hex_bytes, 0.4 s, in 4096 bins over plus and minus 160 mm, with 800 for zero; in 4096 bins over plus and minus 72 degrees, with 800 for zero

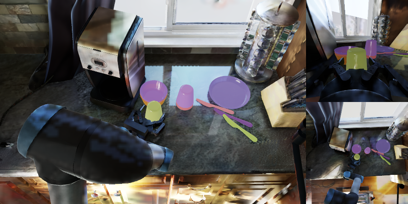R 3 952 635, 48 7 88, 88 -1 -48, 85. Camera 997, 0 81 58, 100 0 0

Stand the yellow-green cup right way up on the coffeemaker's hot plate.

8047FD7F9800800800787
